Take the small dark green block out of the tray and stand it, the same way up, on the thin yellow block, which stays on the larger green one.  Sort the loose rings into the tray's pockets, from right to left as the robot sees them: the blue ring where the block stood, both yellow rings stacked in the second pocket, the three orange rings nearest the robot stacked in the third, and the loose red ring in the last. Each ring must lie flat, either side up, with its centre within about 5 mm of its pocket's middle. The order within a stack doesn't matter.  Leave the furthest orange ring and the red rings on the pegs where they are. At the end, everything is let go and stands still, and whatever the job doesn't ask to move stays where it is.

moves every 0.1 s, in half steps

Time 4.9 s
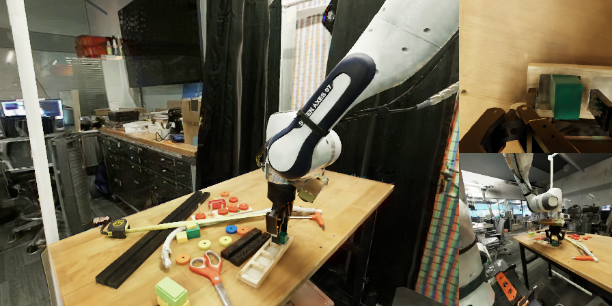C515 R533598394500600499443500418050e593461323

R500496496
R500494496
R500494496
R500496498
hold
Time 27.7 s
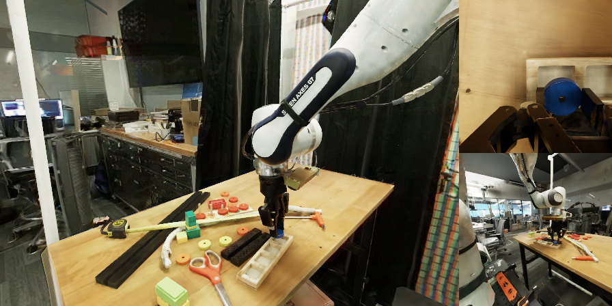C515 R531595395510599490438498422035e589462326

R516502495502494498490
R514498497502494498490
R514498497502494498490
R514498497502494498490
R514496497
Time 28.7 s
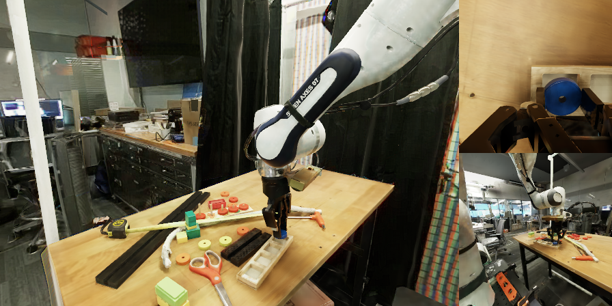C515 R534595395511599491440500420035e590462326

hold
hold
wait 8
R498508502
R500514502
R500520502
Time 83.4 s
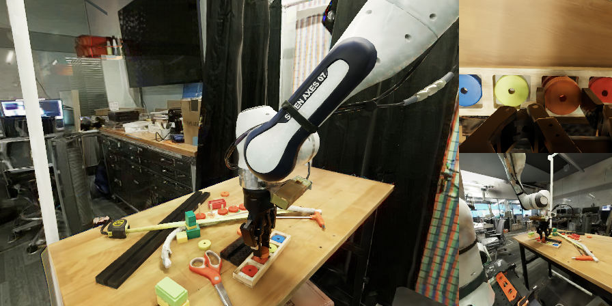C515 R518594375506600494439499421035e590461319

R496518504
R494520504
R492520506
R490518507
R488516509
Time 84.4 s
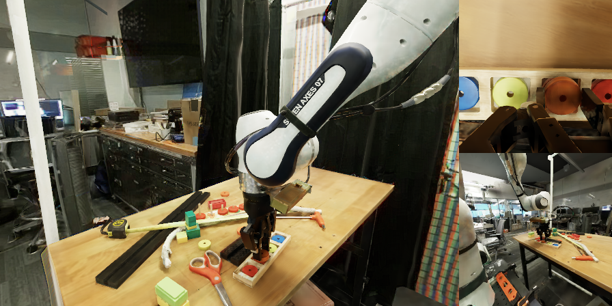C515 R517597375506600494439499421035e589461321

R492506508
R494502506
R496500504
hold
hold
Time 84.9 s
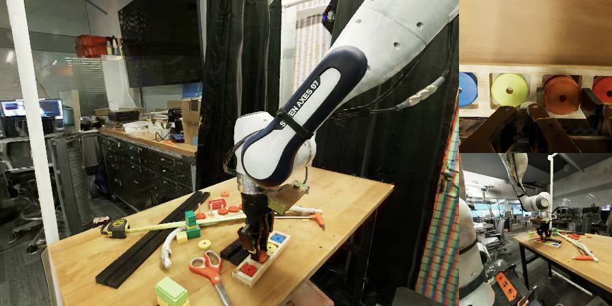C515 R516598376506600494439499421035e588462322

hold
hold
R502498500502500498515
R502496500502500498515
R502478500502500498515
R502460500502500498509
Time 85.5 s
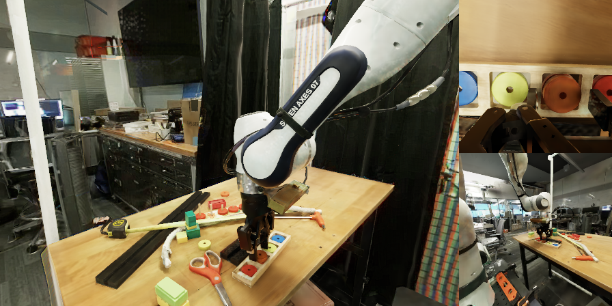C515 R516597376506600494439499421049e588462322

R496424502
R492390504502502500500
R463384514
R439390525504502502500
R402426537504502504500
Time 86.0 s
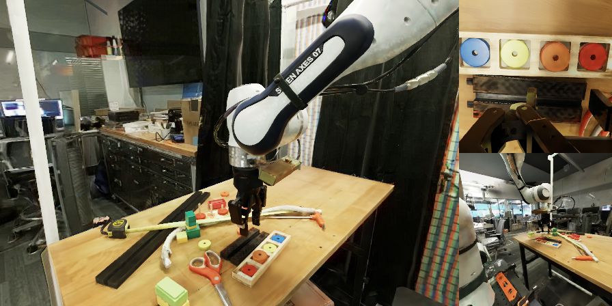C515 R509581381504600497439499421050e590461319

R375460548504502504500
R363490555504504504500
R359510559
R375522556502504498500
R391526551
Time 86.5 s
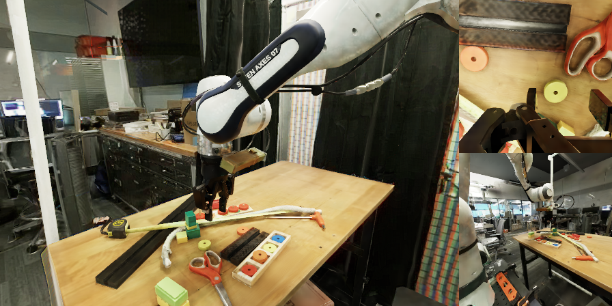C515 R487578390498600500439499421050e579466327

R424530534
R453530522
R476520509
R490506501
R496496498
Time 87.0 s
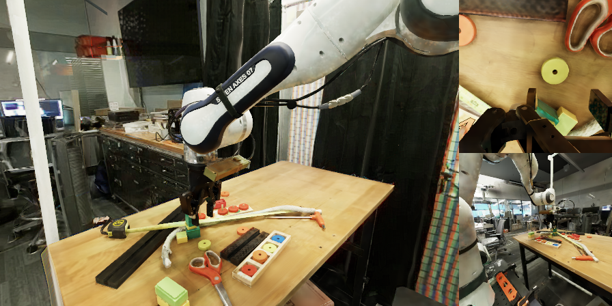C515 R479583395499600499438498421050e572471333

R498490496
R500490496
R500492494
R500494494
R500496496
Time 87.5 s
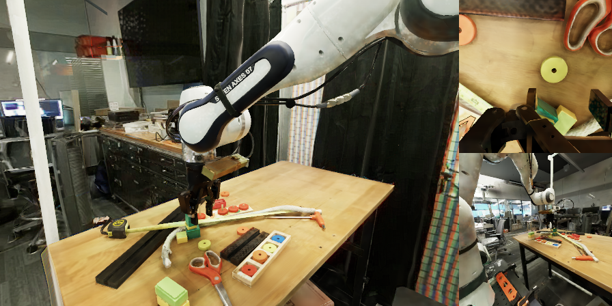C515 R479582394500600500438500422050e571471333

hold
hold
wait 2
R502522500
R502546500
R502574500
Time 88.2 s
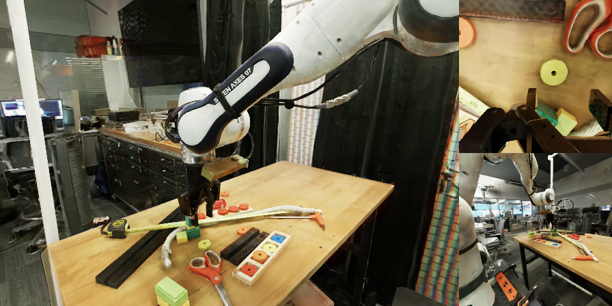C515 R479583394501600499438500422050e571472333

R500596500
R498592502
R498580502
R498560504504500506500
R500544504504500506500
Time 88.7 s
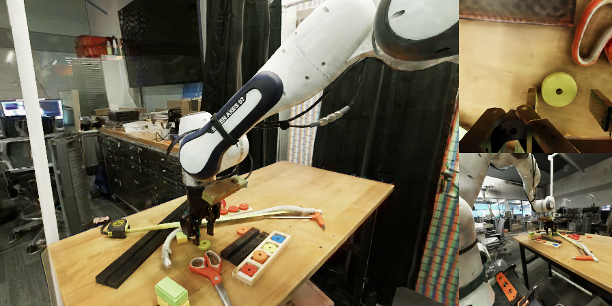C515 R479598393502600498438500422050e566476337

R502528504504500506500
R502516502
R504508504
R504506504
R504506504
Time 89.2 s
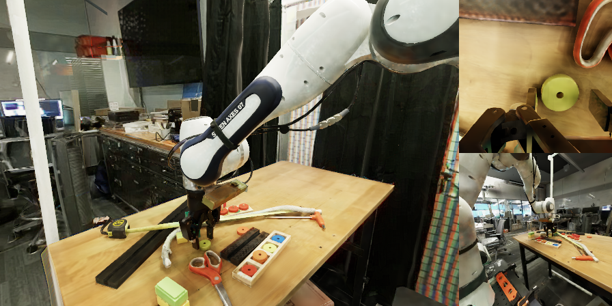C515 R478601393501600499438500422050e566477338

R504506504
R506504502
R506502502
R506498500
R504496500
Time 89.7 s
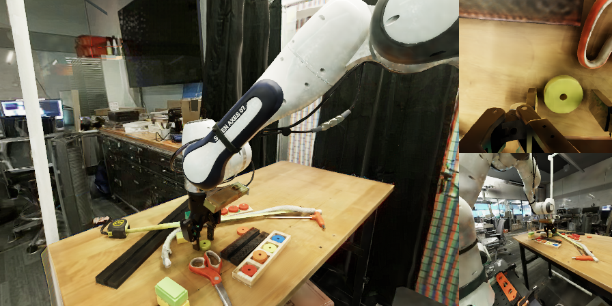C515 R479602394500600500438500422050e566477338

R502494498
R502494498
R502496498
hold
hold
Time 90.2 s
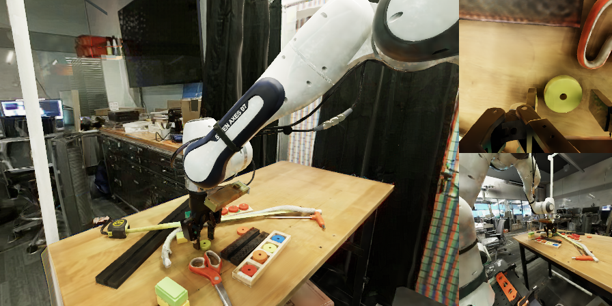C515 R479601394499600500438500422050e566477337

hold
hold
hold
R498500500500500498460
R498500500500500498460
R498500500500500498460
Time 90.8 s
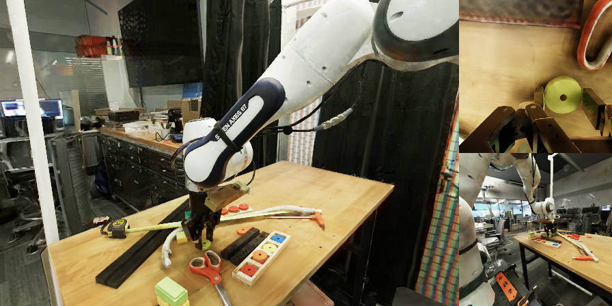C515 R479601394499600500438500422037e566477337

R498500500500500498463
R498500500500500498465
R498500500498500500465
R498500500498500500465
hold
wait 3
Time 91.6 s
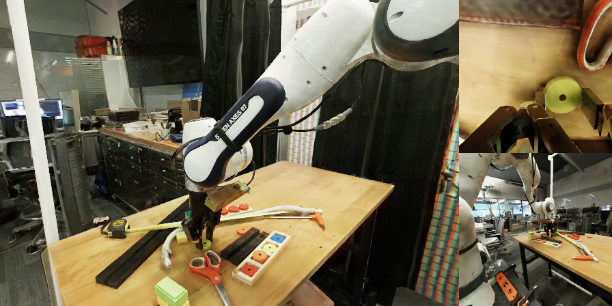C515 R479601394500600500438500422035e566476337

R498482502
R498464502
R512428499
R526398493
R577400484496500498490
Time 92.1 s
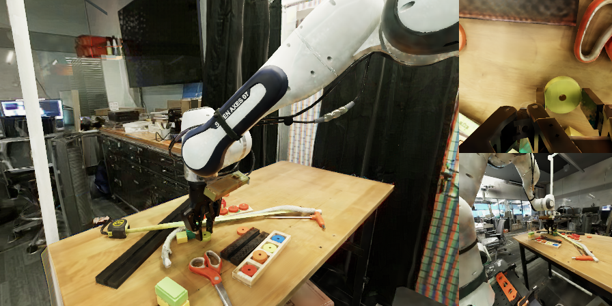C515 R480595394501600500438501422035e568475336

R619412474494500496490
R666448464492500496490
R692474456492500494490
R699498450492500496490
R693512446492500496490
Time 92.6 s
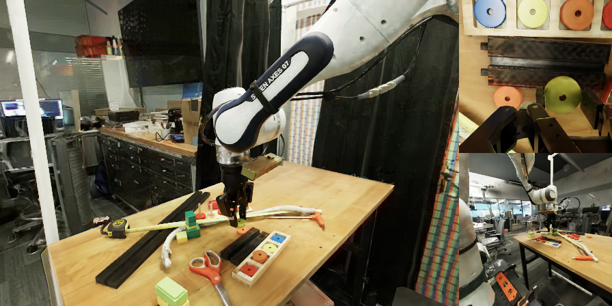C515 R507584392507600496438502422035e583464327

R649534451
R606552459
R558558471500500506490
R527560479502500508490
R511540489502500508490
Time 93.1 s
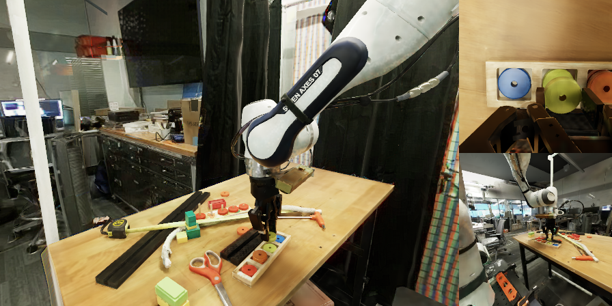C515 R524592386510599494438501422035e590461322

R502526496502500508490
R498514500502500506490
R498510502502500506490
R498510502502500506490
R498510502502500506490
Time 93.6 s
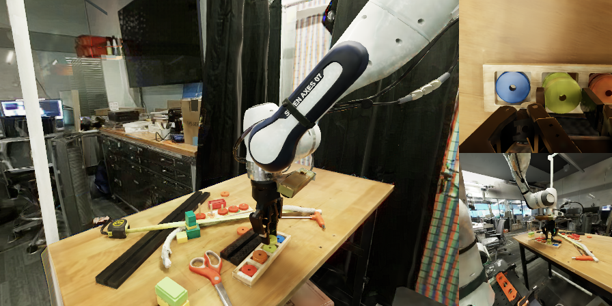C515 R524594386509599494438501422035e590461322

R500510500
R500506500
R500504498
hold
hold
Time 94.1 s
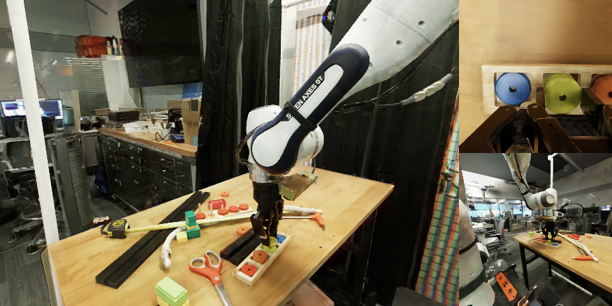C515 R524595386507600495438500422035e590461322

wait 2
R498504498
R498510498
R498516500
R498518500
R498518500
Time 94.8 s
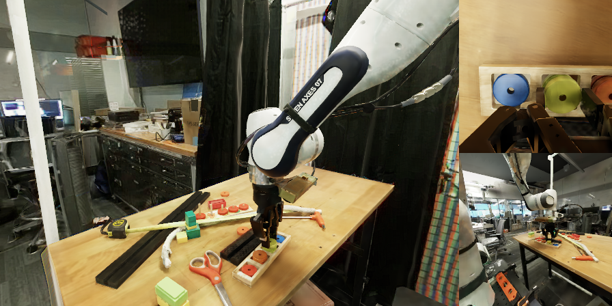C515 R524596386507600495438500422035e590461323

R496512502
R496508504
R496504504
R496502504
R496502504
R496502504
R496502504
R498500504
R498500504
R498500504
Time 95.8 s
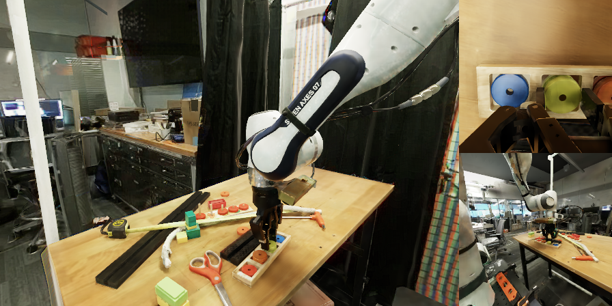C515 R524598386506600495438500422035e589462324

hold
hold
hold
hold
hold
R502498498500500500514
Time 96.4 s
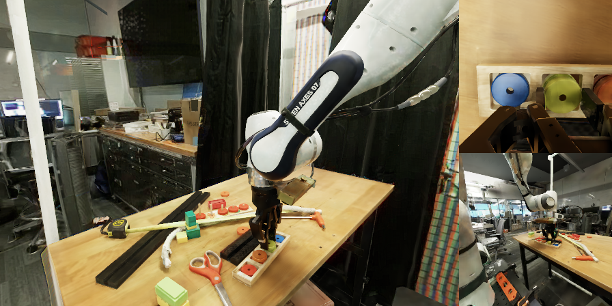C515 R524598386506600495438500422035e589462324

R502496498500500500507
R500474500500500500507
R500450500
R489420517500502500500
R478396533502504502500
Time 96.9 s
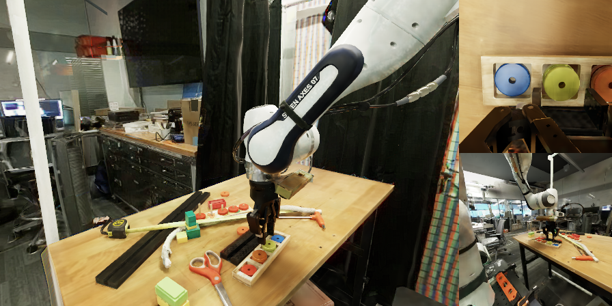C515 R522593389506600495438500422042e589462324

R452410570506508506500
R433432601508512508500
R429472607506514508500
R429506605502512506500
R448534575500510502500
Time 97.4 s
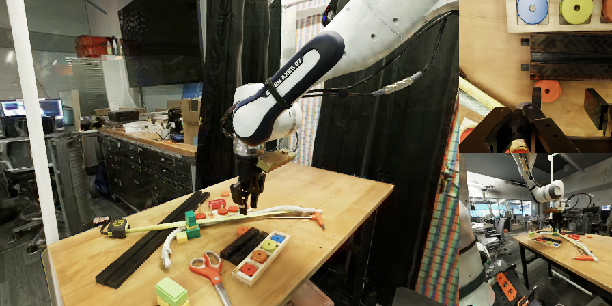C515 R511582405500600501434500425042e587464328

R463546550498506500500
R479536527
R487518515
R492502510
R496494506
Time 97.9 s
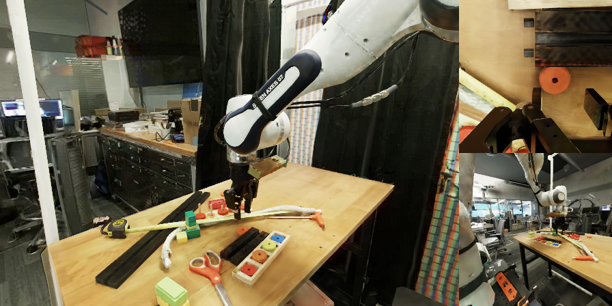C515 R507588409501600499433500425042e581468334

R498492504
R500494502
hold
R500498498
R498498496
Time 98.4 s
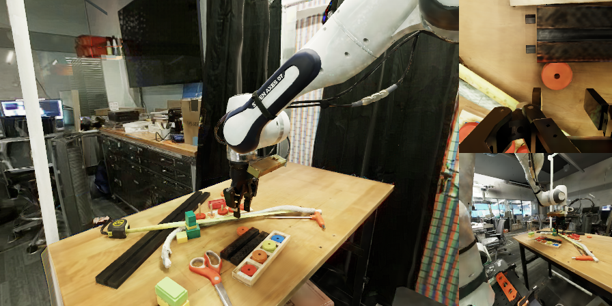C515 R507588410500600500432500426042e581468334

R500498496
R500498496
R502498498
R504498498
R504498498
R504498498
R502500496
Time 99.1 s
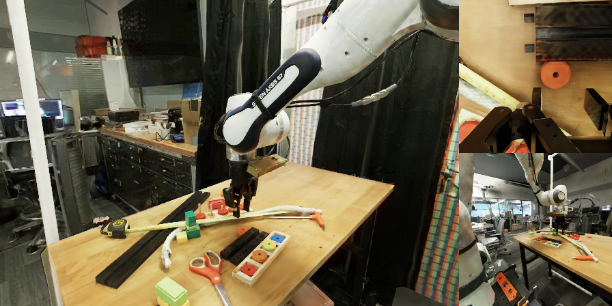C515 R507587410500600500432500426042e581467334

R502500496
R502502496
R502502496
R502502496
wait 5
R500516500500500500508
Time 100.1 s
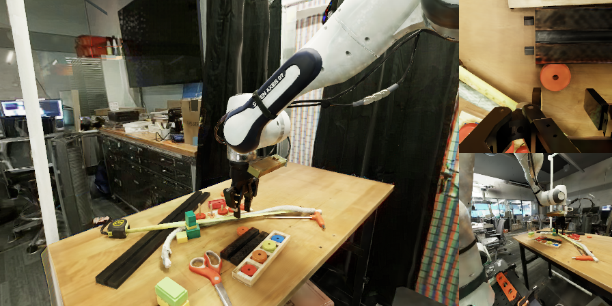C515 R507587410500600500432500426043e581467334

R500534500500500500508
R500552500500500500505
R498568502
R496568504
R494562506
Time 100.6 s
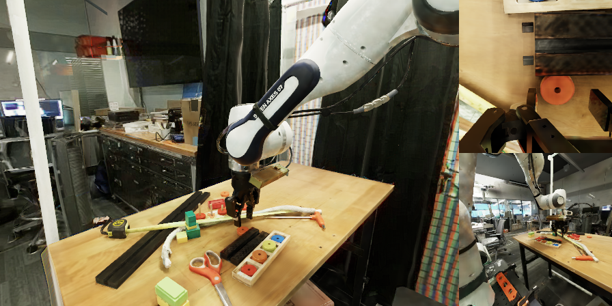C515 R508594409500600500432500426050e580468335

R494550508
R494540510
R494528510
R494520508
R494514508
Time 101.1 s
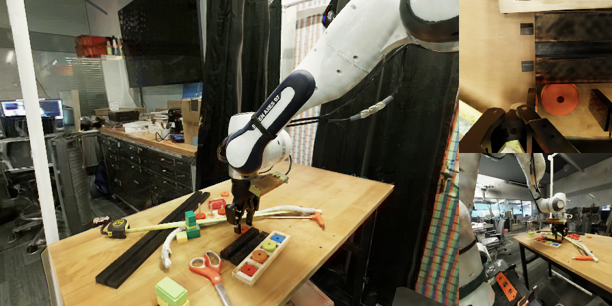C515 R508600409500600500432500426050e578470337

R494510508
R494510508
R494510508
R494510508
R494508508
R496504508
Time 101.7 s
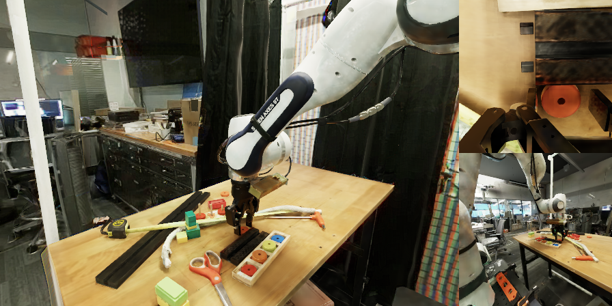C515 R508601409500600500432500426050e577471338

R496502508
R498498506
hold
hold
hold
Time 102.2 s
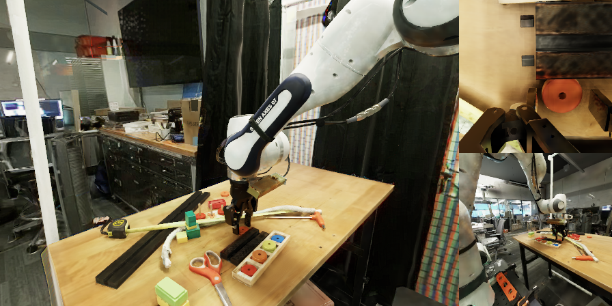C515 R507601410500600500432500426050e577471339

hold
R504500498
R504500498
R504500498
R504500498
R504500498
R504500498
R504500498500500500460
R502500498500500500460
R502500498500500500460
R502500498500500500463
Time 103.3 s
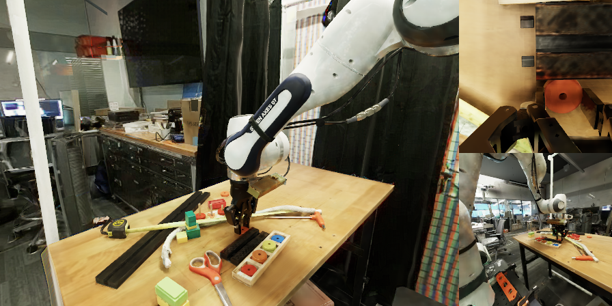C515 R507601410500600500432500426035e577471338

R502500498500500500465
R502500498500500500465
R502500498500500500465
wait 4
R500486498
R496472500
R496440498
R494410498
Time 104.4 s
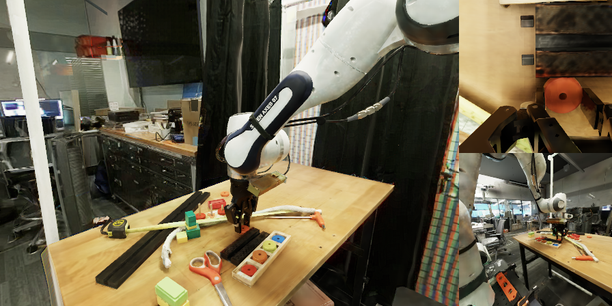C515 R507599409500600499432500427035e578470337

R502396468500498500490
R509394438500496500490
R523418391502492500490
R537442352502488502490
R546472336502488502490
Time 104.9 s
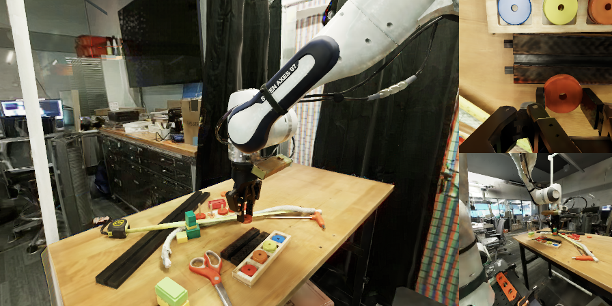C515 R510585396501600499435500424035e586463326

R548492336502490502490
R538520378504494504490
R524540415504496506490
R512548457504498506490
R501546480502500506490
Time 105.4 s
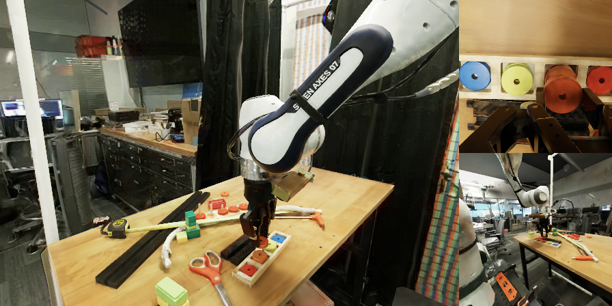C515 R517589377503600499438501421035e594459316

R492530496502500506490
R486516501502500506490
R482506503502500506490
R482502505502500506490
R482502503502500506490
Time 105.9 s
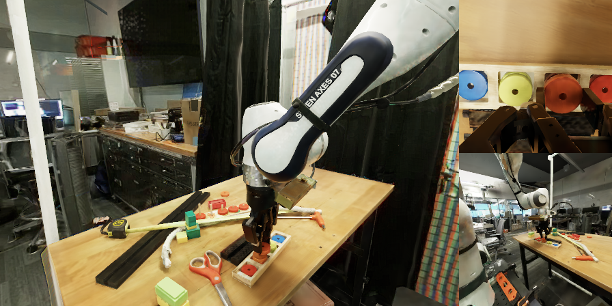C515 R518592376502600499438501421035e593459316

R482502503502500506490
R486502501
R488502499
R492502498
R494500498
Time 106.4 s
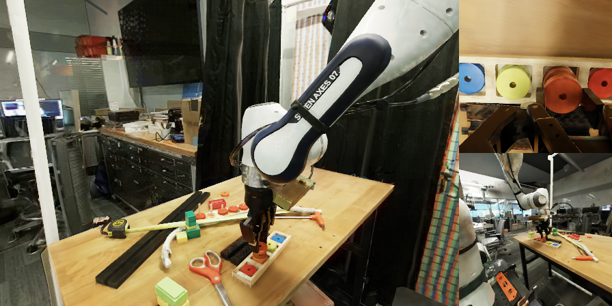C515 R516592377500600501439501421035e593460317

hold
hold
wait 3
R502504502
R502510502
R504516502
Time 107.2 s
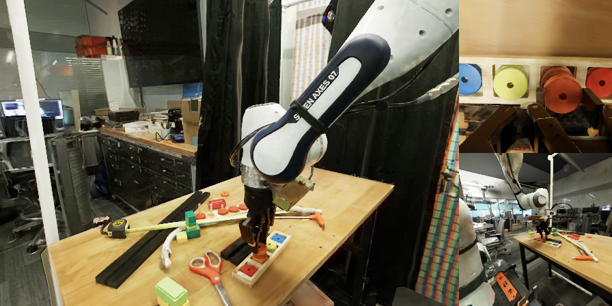C515 R515593377500600500438500422035e592460317

R504516500
R504516500
R506514500
R506510500
R506506500
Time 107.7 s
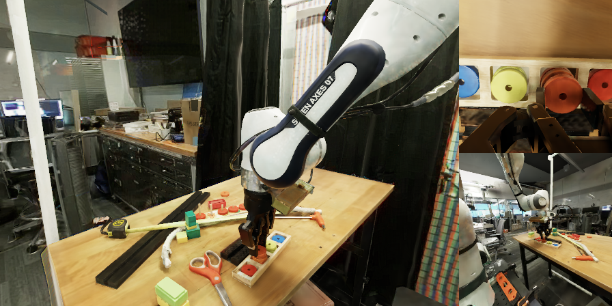C515 R515595377500600500438500422035e591460318

R506504500
R506502500
R506502500
R504502500
hold
hold
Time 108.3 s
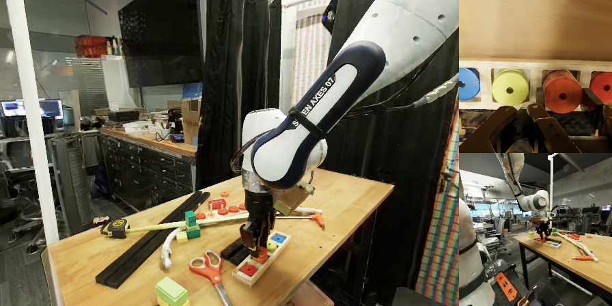C515 R516595377500600500438500421035e591460318

hold
hold
R502496500500500500540
R502496500500500500540
R502476500500500500540
R500456500500500500538
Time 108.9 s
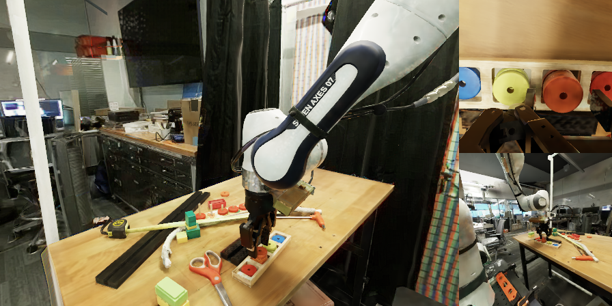C515 R516595377499600500438500421057e592460318

R500416502500500500529
R500380500498502498520
R498366504498502498512
R494366504
R494396504
